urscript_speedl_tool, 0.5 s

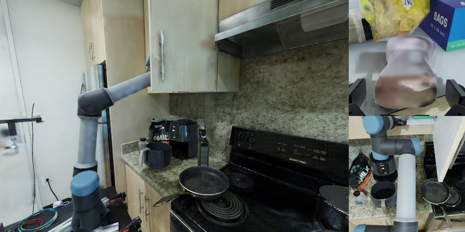R 86 -116 1061, 87 38 30, 33 0 -94, 85. Camera 568, 0 15 99, 100 1 0

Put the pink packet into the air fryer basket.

speedl(in_tool([0.000, 0.000, 0.020, 0.00, 0.00, 0.00]), a=5)
rq_move(121)
